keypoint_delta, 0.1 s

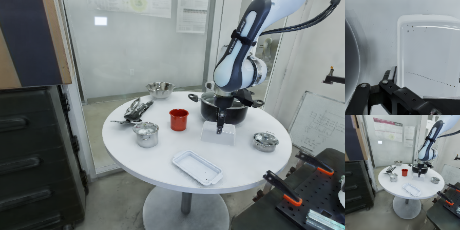R 209 401 684, 0 100 1, -25 1 -97, 82. Camera 449, 1 44 90, 100 -2 0

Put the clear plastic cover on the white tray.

R499503501500500500500500500
